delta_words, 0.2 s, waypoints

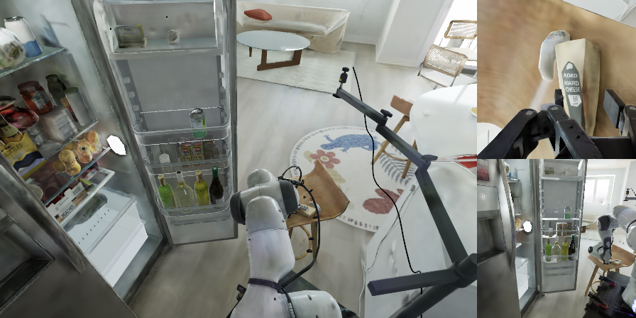R 313 1138 873, 81 50 30, -33 82 -47, 46. Camera 1778, 0 67 75, 100 0 0

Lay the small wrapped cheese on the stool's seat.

R left 29 up 63 near 12 tipaway 0 close 1
